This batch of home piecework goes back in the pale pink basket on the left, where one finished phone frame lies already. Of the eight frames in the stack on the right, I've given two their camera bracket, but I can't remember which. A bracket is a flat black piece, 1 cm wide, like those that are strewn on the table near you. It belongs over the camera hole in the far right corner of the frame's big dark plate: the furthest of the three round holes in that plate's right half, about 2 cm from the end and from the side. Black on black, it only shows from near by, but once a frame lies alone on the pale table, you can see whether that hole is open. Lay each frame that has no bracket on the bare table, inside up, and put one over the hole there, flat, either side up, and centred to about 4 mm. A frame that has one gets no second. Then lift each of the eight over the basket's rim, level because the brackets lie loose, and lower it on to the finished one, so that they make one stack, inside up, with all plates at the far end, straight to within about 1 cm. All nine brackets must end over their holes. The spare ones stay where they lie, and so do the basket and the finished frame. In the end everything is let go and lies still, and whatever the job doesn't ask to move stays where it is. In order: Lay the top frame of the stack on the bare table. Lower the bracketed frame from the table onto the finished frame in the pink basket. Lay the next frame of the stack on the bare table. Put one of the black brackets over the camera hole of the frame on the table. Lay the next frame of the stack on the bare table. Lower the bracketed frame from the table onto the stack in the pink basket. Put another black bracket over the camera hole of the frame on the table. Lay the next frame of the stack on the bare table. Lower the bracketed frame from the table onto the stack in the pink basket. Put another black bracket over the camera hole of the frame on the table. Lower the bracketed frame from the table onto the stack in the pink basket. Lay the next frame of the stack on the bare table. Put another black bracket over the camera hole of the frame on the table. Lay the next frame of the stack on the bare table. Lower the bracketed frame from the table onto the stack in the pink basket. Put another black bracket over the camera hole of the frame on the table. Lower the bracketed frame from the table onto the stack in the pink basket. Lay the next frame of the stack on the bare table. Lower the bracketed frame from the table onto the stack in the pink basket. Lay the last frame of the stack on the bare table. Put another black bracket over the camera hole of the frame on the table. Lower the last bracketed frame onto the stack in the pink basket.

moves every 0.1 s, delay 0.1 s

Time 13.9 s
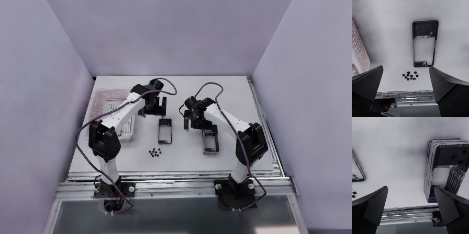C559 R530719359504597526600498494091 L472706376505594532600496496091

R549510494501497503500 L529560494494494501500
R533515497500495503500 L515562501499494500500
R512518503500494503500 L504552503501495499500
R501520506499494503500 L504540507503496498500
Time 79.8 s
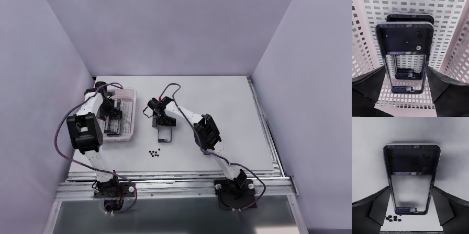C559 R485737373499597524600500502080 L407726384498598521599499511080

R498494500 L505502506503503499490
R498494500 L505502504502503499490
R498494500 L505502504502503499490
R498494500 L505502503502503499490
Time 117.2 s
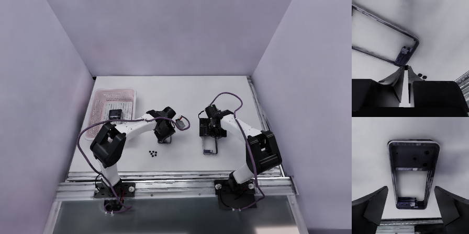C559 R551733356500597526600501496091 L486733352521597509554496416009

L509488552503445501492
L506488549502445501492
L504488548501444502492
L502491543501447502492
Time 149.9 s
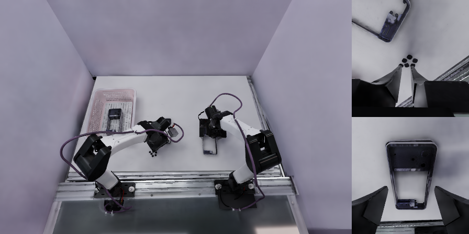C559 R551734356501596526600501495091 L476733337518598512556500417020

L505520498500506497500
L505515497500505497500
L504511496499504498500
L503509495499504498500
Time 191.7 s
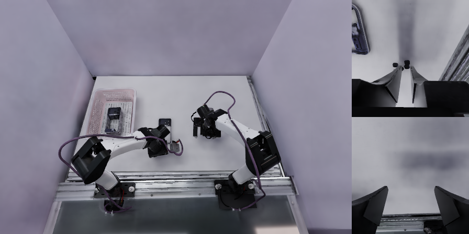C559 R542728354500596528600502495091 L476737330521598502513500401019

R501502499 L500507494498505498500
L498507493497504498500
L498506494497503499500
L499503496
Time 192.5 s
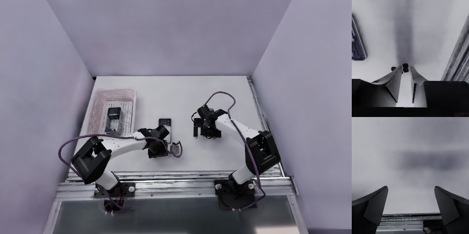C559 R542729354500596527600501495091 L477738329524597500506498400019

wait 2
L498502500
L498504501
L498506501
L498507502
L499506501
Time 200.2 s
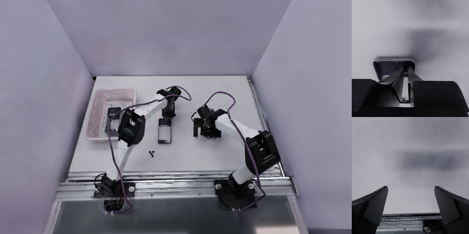C559 R542729354500596527600501495091 L491738390501597524600498502009

hold
L500503500
L500505500
L500505500500500500514
L499505500500500501506
L499504499500500501505
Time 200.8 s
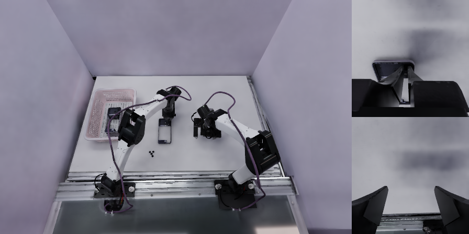C559 R542729354500596527600501495091 L491739391502597524600498502014

L499503499
L499502499
L499502498
L498502499
L498501498
L498501498
L499496499
L499491499
L499478498
L498464499
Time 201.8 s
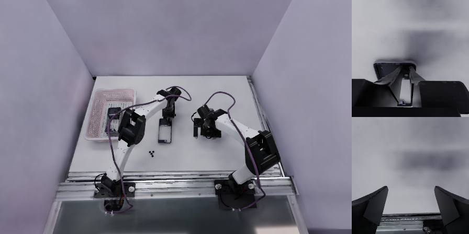C559 R542729354500596527600501495091 L491739391502597524600497502015

L498462497
L499465497
L492478480500500501540
L487482466500500500540
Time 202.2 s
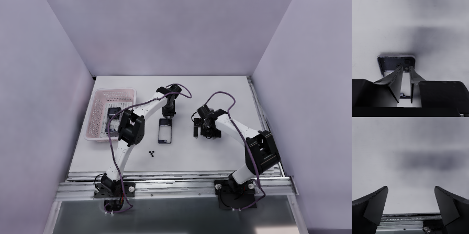C559 R542729354500596527600501495091 L491734391502597524600498502015

L485481455501500500540
L489472460506500497540
L502474479510500494535
L508485492510499494521
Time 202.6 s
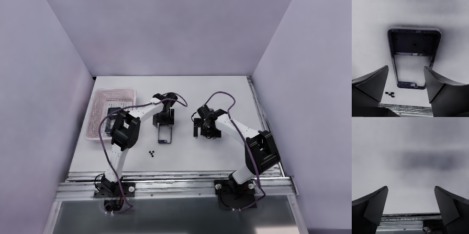C559 R542729354500596527600501495091 L483736375497599516600503501080

L509494504508498495500
L508500507506497496500
L507495506506498497500
L506491506505498497500
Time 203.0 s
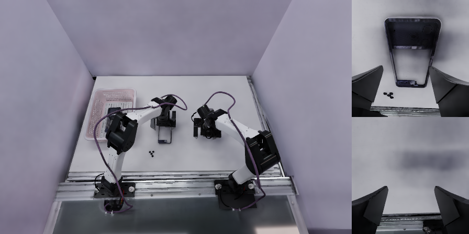C559 R542729354500596527600501495091 L484737373500598520600500500091

L505489505504498498500
L505488504504498498500
L505488504504498498500
L505488504504498498500
L504488503504498498500
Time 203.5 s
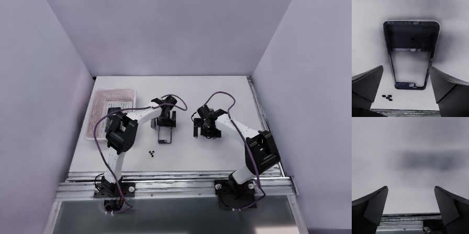C559 R542729354500596527600501495091 L484738374500598521600500501091

L504488503503499499500
L504489502503500499500
L503490502
L502492502
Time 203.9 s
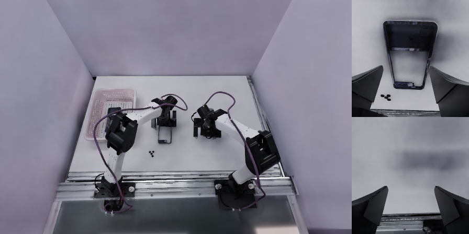C559 R542729354500596527600501495091 L485736374500597523600499502091

L501495502
L500498502
hold
hold
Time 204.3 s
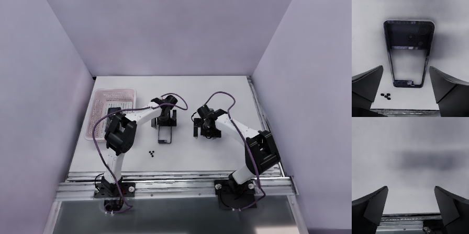C559 R542729354500596527600501495091 L485735374501597524600499502091

hold
hold
L499501499
L498502499
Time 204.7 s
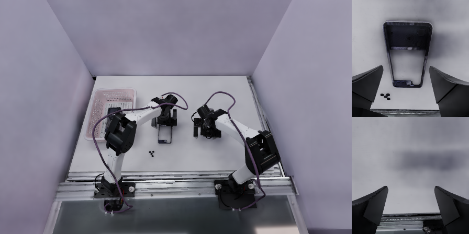C559 R542729354500596527600501495091 L485734375501597525600498502091

L498502499
L500504500499501500500
L503505502499503500500
L503510502499503500500
L503516501499503500500
L501519499
L501521499
L500521498498502501500
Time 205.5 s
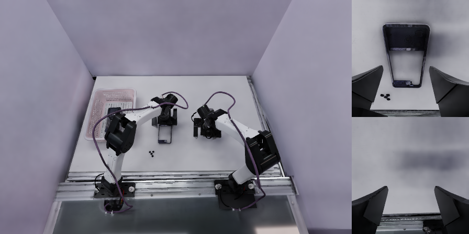C559 R542729354500596527600501495091 L486733375502597526600497501091

L499521497497502501500
L498522496497502502500
L498522495496502502500
L498522495496502502500
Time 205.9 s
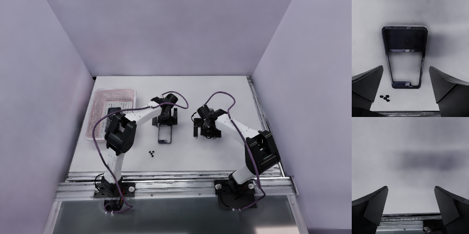C559 R542729354500596527600501495091 L487733376503596527600497501091

L498522495496501502500
L497520495496501502500
L498514495497501501500
L500505498
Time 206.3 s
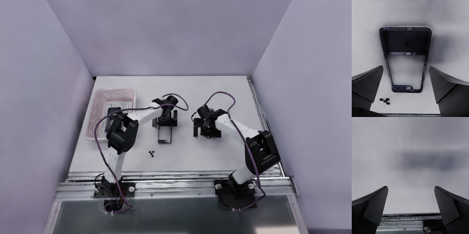C559 R542729354500596527600501495091 L486738375501597524600499500091

L502499500
L503497500
L502497500
L501497499
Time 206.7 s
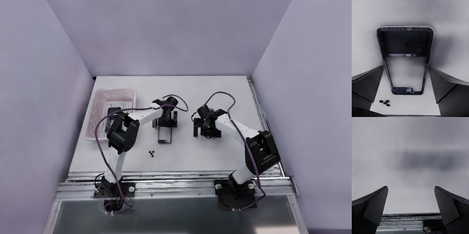C559 R542729354500596527600501495091 L486739375501597524600499499091

L500497500
L500497500
L500497500
L500497500
L500497500
L500497500
L500497500500500500493
L500497500500500500493
L499498500500500500494
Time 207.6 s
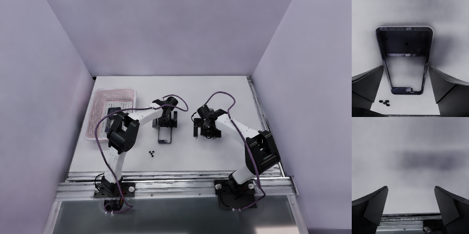C559 R542729354500596527600501495091 L486739375502597524600498499088

L500498500
L500498500
L500498499
L500498500500500500494
L500498500501500500494
L500498501501500500495
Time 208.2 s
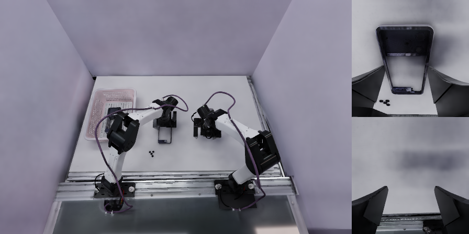C559 R542729354500596527600501495091 L486740375502597523600499499082

L500498501
L500498501
L500498501
L500498501501500500486
L500498501501500500486
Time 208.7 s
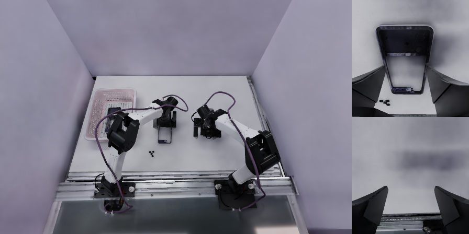C559 R542729354500596527600501495091 L486740375502597523600499499081

L500498501501500500486
L500498501
L500498501
L500494501
L499491501
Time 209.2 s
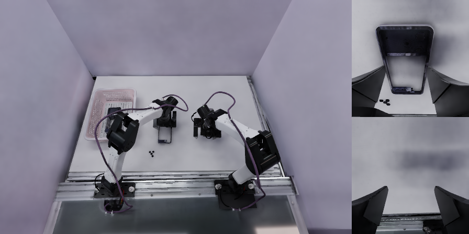C559 R542729354500596527600501495091 L486739375502597524600498499080

L494471501
L489452502
L468430507501499500490
L448417511501498499490
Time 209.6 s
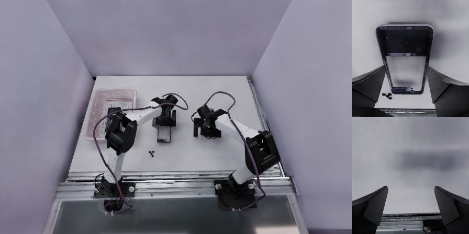C559 R542729354500596527600501495091 L485732374502597524600498499080

L422422511499497500490
L410432509497497501490
L408459504495500502490
L412480502493502502490
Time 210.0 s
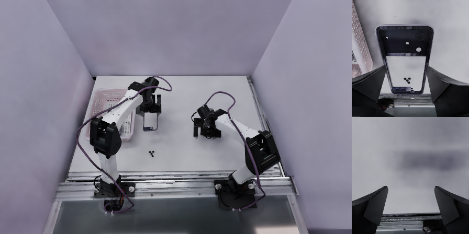C559 R542729354500596527600501495091 L463707381502595530600496506080

L415497502493503502490
L416503505494504501490
L418510508496504500490
L419515509497504499490
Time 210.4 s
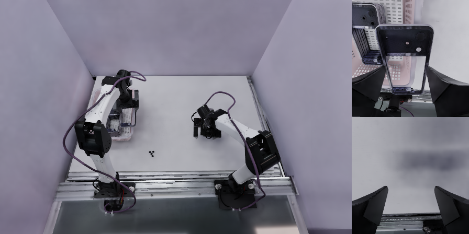C559 R542729354500596527600501495091 L433703383497597526599500511080

L432531510498505498490
L446546511498505498490
L471550512498506497490
L488547512498506497490
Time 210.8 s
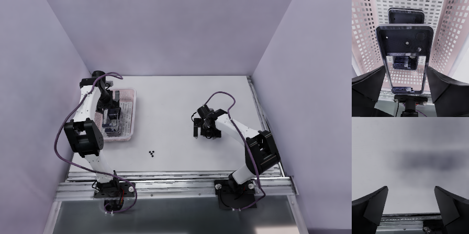C559 R542729354500596527600501495091 L411705383496597525599501513080

L500534514500506497490
L503525512500504497490
L503520510499503497490
L503519508499502497490
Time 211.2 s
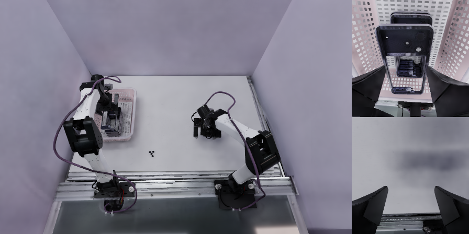C559 R542729354500596527600501495091 L408712384496597526600501509080

L504519506498502497490
L504519506498502497490
L504518504497501497490
L502514502497501498490
